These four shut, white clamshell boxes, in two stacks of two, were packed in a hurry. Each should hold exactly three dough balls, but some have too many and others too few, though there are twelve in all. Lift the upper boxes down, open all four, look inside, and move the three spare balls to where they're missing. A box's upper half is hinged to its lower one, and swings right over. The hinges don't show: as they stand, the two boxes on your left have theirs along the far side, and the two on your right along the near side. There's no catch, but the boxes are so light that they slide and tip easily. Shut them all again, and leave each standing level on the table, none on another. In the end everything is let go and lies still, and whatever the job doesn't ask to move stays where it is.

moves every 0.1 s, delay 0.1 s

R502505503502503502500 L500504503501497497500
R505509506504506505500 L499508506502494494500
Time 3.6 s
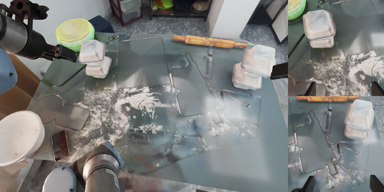C559 R593590315508587548598502481087 L427596346511589545598497482087

R507513509507509507500 L499513509503490491500
R507514510507509507500 L499513509504490491500
R508515511508510508500 L499515510504489490500
R508516511508511508500 L499515510504488489500
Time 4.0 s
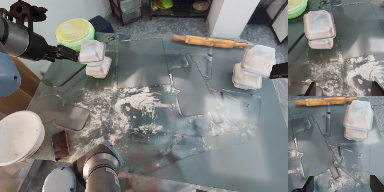C559 R594593317507585552597507475087 L427598348514587547599491488087

R508517512509512509500 L498516511504488489500
R508515511508511508500 L498515510504489490500
R508516511508511508500 L498515511504488489500
R508516511508511509500 L498516511504488489500
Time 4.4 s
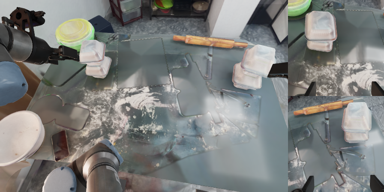C559 R596597319506582557593516467087 L426602351516584551598483497087

R509517512509511509500 L498517511504487488500
R508516511508510508500 L499515510504489489500
R508517512508510508500 L499515510504488489500
R508517512508511509500 L499516511504488489500
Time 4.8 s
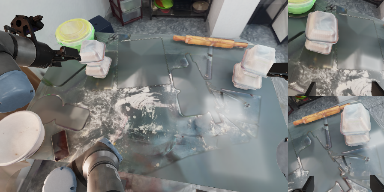C559 R598601322506578562589525460087 L426606353519581556596473506087

R509518512508512509500 L498516511505487489500
R508516511507511508500 L498515510504489490500
R508517511508511509500 L498515510504489489500
R509517512508511509500 L498516511504488489500
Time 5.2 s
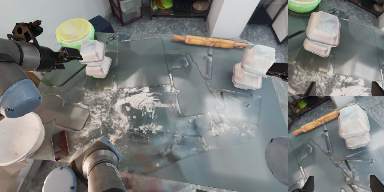C559 R600605325507574567582533454087 L426609356520577560592464514087

R509518512509511509500 L498516511504488488500
R508516511508510508500 L499515510504489490500
R508517511508511508500 L499515510504488489500
R509517511508511509500 L499516511504488489500
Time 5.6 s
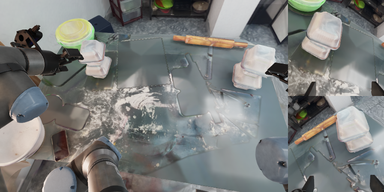C559 R602609328508570571575543450087 L425613358521573565587456522087

R509518512508512509500 L498517511505487488500
R509516511508510508500 L498515510504489490500
R509516511508511508500 L498516510504488489500
R509517511508511508500 L498516511504488489500
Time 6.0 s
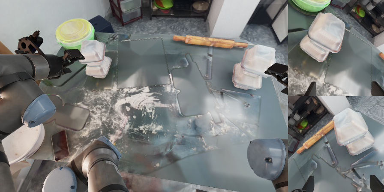C559 R604613330510566575567551447087 L425616361521569569580447528087

R509518512508512509500 L498517511504488488500
R509516511508510508500 L498515510504489489500
R509517511508511509500 L498516510504489489500
R509517511508511509500 L498516511504488489500
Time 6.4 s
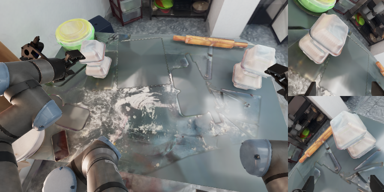C559 R607616333512561578559559445087 L425620364520565574572439534087

R509518511508512509500 L498517511504487489500
R509516510508510508500 L499515510504489490500
R509516511508511508500 L499516510504488489500
R509516511508511508500 L499516510504488489500
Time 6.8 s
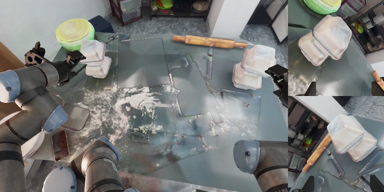C559 R609620336516557581549567444087 L424624366518560578562432539087

R509517512508511509500 L499517511504488488500
R508516511508510508500 L499515510504489489500
R508517511508511509500 L499516510504489489500
R508517511508511509500 L498516510504488489500
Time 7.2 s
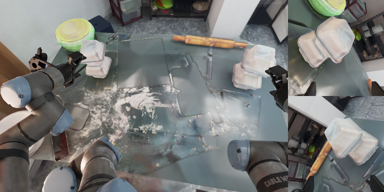C559 R611624338519552583539574445087 L424627369516556581551425542087

R509518511509512509500 L498517510504488489500
R508516510508510508500 L498516509504489490500
R508516511508511508500 L499516510504488489500
R508517511508511508500 L499516510504488489500
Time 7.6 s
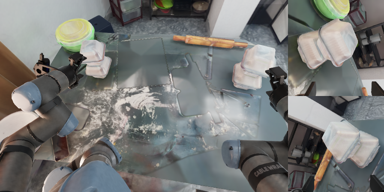C559 R613628341524548585528580447087 L423631371513552584540420544087

R509518512508511509500 L499517511504487488500
R508516510508510508500 L499515510504489489500
R509517511508510508500 L498516510504488489500
R509517511508511508500 L498516510504488489500
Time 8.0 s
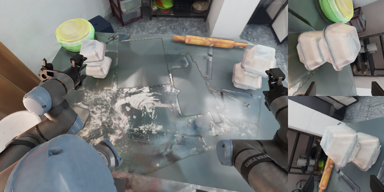C559 R615632344528544585518585451087 L423635374509548587528415544087

R509517511508511509500 L498516510504488489500
R508516510508511508500 L498515509504489490500
R507515509507510508500 L499515508504490490500
R507514509507509507500 L499514508504490491500
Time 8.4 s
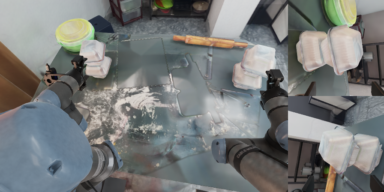C559 R618636346533540585508589455087 L423638376504545589516412544087

R506513508506508507500 L499513507503491491500
R506512508506508506500 L499511507503492492500
R505511507505507506500 L499510506502492493500
R505509507505506505500 L499509505502493494500
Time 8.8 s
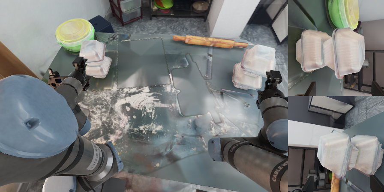C559 R619639348537537585500592460087 L422641378501542591506410542087

R504508506504505504500 L499508505502494495500
R504507505504505504500 L499505504502496496500
R503506505503504503500 L499503503501497498500
R503506505503504503500 L499501502
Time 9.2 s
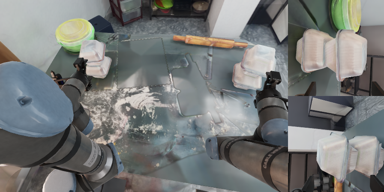C559 R620642349540536584494593463087 L422643379498541591500409541087

R503505505503504503500
R502505504503503503500
R502505504503503502500
R502504503502503502500
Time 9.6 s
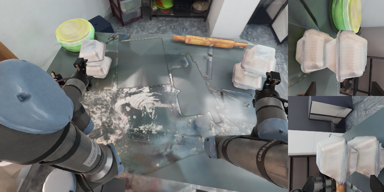C559 R621643350542535584491594466087 L422644380497541591499409541087

R502504503502503502500
R502503503502502502500
R501503503502502502500
R501503503502502502500
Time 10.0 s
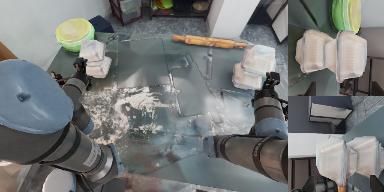C559 R622644351543534584489594468087 L422644380497541591499409541087

R501503503502502502500
R501503503502502501500
R501503503501502501500
R501503503501502501500
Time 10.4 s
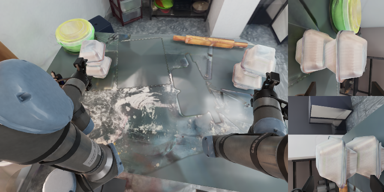C559 R622645351544533583487594469087 L422644380497541591499409541087

R502503503501502502500
R502503503502502502500
R501502502
R501502502
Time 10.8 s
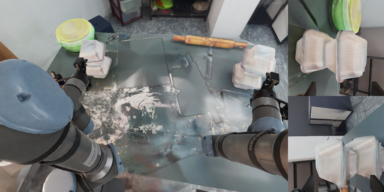C559 R622645352545533583485594470087 L422644380497541591499409541087

hold
hold
hold
hold
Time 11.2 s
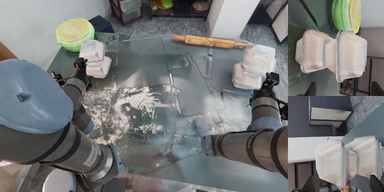C559 R623646352545533583484595471087 L422644380497541591499409541087

hold
hold
hold
R500503505501500499460 L498503502502500500471
R500506510503500498460 L496505505503500500471
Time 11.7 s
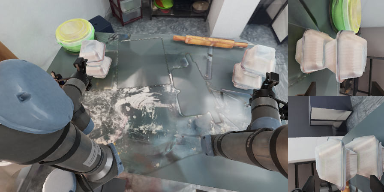C559 R623646352545532583484595472087 L422644380497541591499409541087

R501509514505501497460 L494507508505500500471
R501510518506501496490 L492508509505500500490
R501512519507501496469 L491508511506500500486
R501512520507501496484 L491508511506499500500
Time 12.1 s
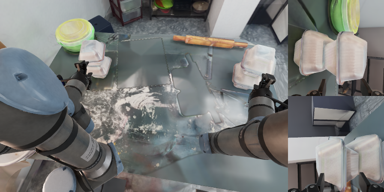C559 R623648355546529584486596475053 L421645381497538593499407538058

R501513520507500496495 L491508512506499500500
R501512520507500496495 L491508511506499500500
R503511520506500497482 L491508512506499500472
R505510521505500497482 L491508512506500501472
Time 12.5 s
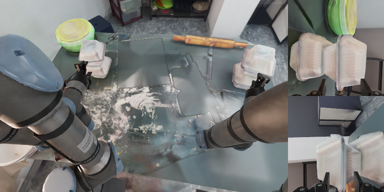C559 R623650360547522585489598481042 L419647384496533594499406533058

R507509521504501498482 L490508512507500501472
R508508521503500498490 L490509512507500501490
R508508522503500498500 L490509512507499500487
R508508522503500498500 L491509512506499500500
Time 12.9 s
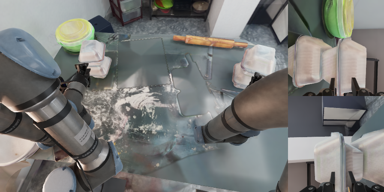C559 R624653366548518586491598485024 L417649387496528596499404528030

R508508522503500498500 L491509512506499500500
R508507520503500498500 L492508512506499500500
R507505516 L492508515505500500493
R505504511 L494507518504500500493
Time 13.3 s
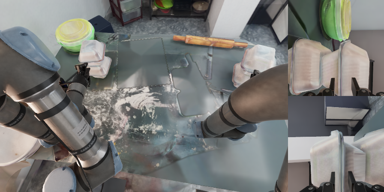C559 R626654371548515586493599487024 L415651389495523597499403523030

R504502507 L494507520503500500493
R503501505 L495507522
R503501504 L496507523502500501500
R502501503 L496506522
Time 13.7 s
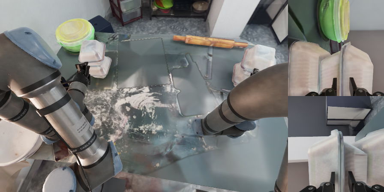C559 R627655373548513587493599488024 L413653394495521598499402521023

R502501502 L497505519
R501501501 L498504516
L499503511
L499502507
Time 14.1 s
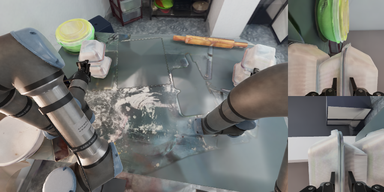C559 R628655374548513587494599488024 L412654399495520598499402520023

R501501500499500500476 L500502504501500499476
R500500500499500500476 L500501503501500499476
R500500500500500500476 L500501502501500500476
hold
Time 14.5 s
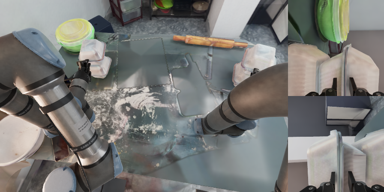C559 R628656374548514586494599487017 L412654400495519598499402519016

R500499500500500500491 L500500501500500500491
R500499500500500500495 L500501500500500500493
R500499500500500500495 L500501500500499500493
R500499500500500500495 L500501500499499500493
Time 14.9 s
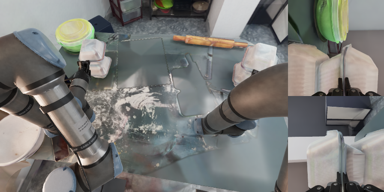C559 R628655374548514586494599487006 L412654400495519598499402519006

hold
hold
hold
hold
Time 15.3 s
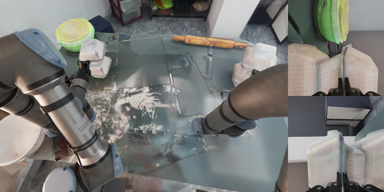C559 R628655374548514586494599487006 L412655400495519598499402519006

R500491500 L499494503
R500482500 L499488506
R500472500 L499481508
R500465500 L499475508
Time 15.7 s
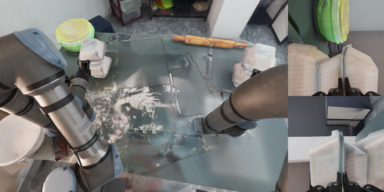C559 R628653374548514586494599487005 L412654401494520598499402520006

R500471500 L500476506
R500480500 L500480504
R500488500 L500485502
R500494500 L500489501
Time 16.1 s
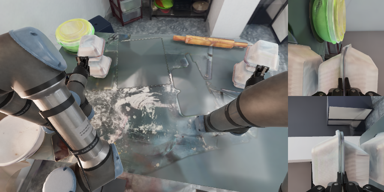C559 R628647374548514586494599487005 L412649402494520598499402520006

R500497500 L500491500
L500492500
L500493500
L500494499
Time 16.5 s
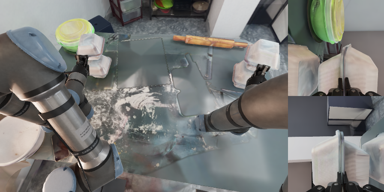C559 R628645374548514586494599487005 L412647403494520598499402520006

L500494499
L500494499
L500494499
L500494499
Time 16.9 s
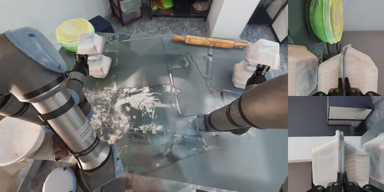C559 R628645374548514586494599487005 L412646403494520598499402519006

L500495499
L500495499
L500495499
L500496499
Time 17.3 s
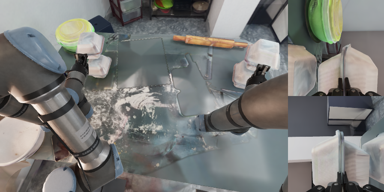C559 R628645374548514586494599488005 L412645403494519598499402519006

L500497499
L500498499
L500498499
hold
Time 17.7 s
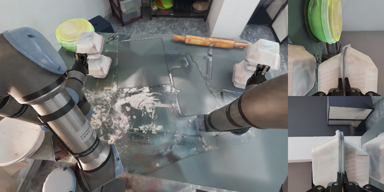C559 R628645374548514586494599488005 L412644403494519598499402519006

hold
hold
hold
hold
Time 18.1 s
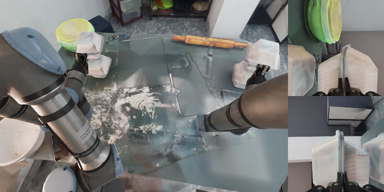C559 R628645374548514586494599488005 L412644402494519598499402519006

hold
R494500501 L505501498
R488500501 L510501495
R483500502 L516500492
R479500503 L519500490
R477500503 L521499489
R476499503 L522499489
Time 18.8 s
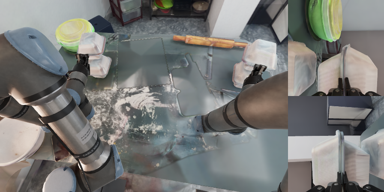C559 R624646374548514586494599487005 L415644401494520598499402520006

R476499503 L522499488
R476499503 L521499489
R476498503 L521500489
R476498503 L521500489
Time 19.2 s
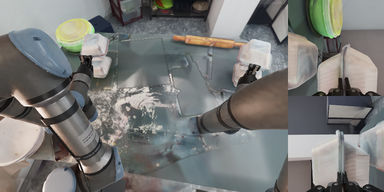C559 R619646375548514586494599487004 L420644398494520598499402520006

R476498503 L522500488
R476499503 L522500488501501500493
R476499503 L522500488
R476499503 L522501488
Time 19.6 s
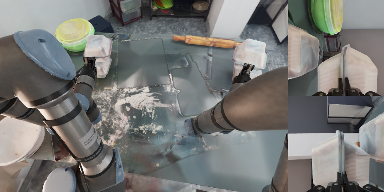C559 R613646376548514586494599487004 L426644395495519598499402519006

R476499503 L522501488
R476499503 L521502489
R476500503 L521504489499501500493
R476501503 L521506489499502500493
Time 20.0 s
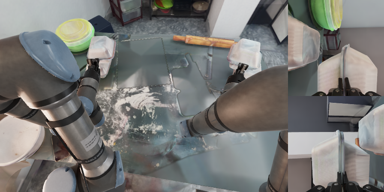C559 R607646377548514586494599487004 L431644392495519598499402519006

R476501503500500501496 L521508489498503500493
R476503504 L521509489498504500493
R476504504499499501496 L521509489498504500493
R476504504 L521509489499504500493
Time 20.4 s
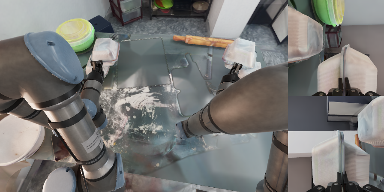C559 R602646378548514586493599488004 L436645390497520598500402520006

R475504504 L521509489499504500493
R477503503 L520509490499504500493
R477505503499498500496 L518512491498505501493
R477506503 L516514492498506501493
